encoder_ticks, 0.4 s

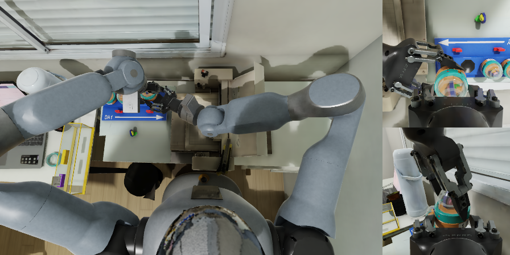R joints -144 -71 85 109 97 20 25, 463 219 205, 46 83 -32, 85 -51 -9, 64. L joints 93 54 -59 -113 6 -28 45, 464 215 228, 27 5 -96, 1 100 5, 64. Camera 145 9 1002, 22 5 -97, 1 -100 -5
415,1244,3014,3287,3155,2274,2327,64,3110,2663,1381,760,2116,1725,2555,64

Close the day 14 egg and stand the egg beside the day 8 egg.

416,1245,3016,3288,3155,2274,2327,80,3110,2664,1380,760,2117,1720,2553,22
